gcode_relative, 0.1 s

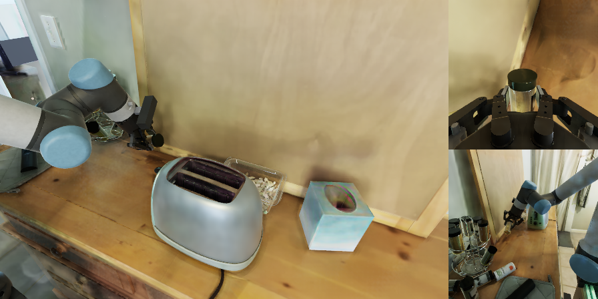R 510 -85 105, 49 -3 -87, -82 -33 -46, 40. Camera 35 -561 526, 75 34 -57, 44 -90 5

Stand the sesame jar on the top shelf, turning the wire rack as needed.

G91 G1 X0.0 Y0.0 Z0.0 A0.0 B0.0 C0.0 S0.1
